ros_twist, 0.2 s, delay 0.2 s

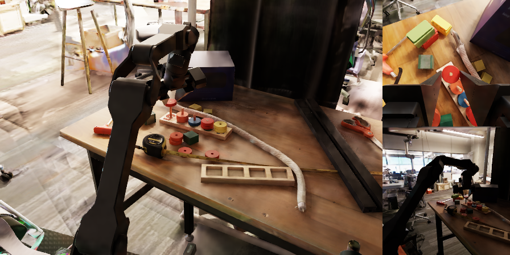R 513 152 72, 31 36 -88, 83 -55 7, 33. Camera -299 -334 519, 77 40 -50, 46 -89 0

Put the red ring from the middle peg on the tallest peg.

twist: {linear: {x: -0.001, y: -0.002, z: -0.018}, angular: {x: 0.00, y: 0.00, z: 0.16}}
gripper: {position: 0.026}
